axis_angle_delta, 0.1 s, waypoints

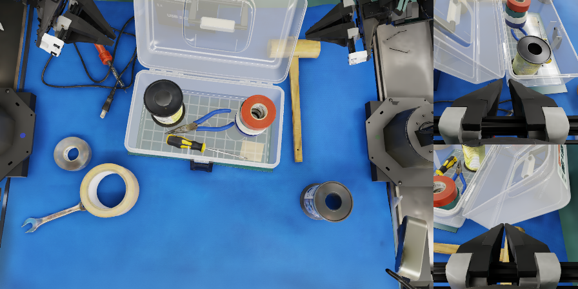R 197 -213 133, -7 91 -42, 99 12 9, 0. L 167 184 149, -26 -83 -49, -96 21 16, 7. Camera -136 3 669, 19 -5 -98, 1 -100 5

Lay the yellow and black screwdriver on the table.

right rotation: -0.20 -0.78 0.59 0.4; gripper: 0.0
left position: -5.8 -1.7 0.4; rotation: 0.95 -0.08 -0.31 13.4; gripper: 1.2
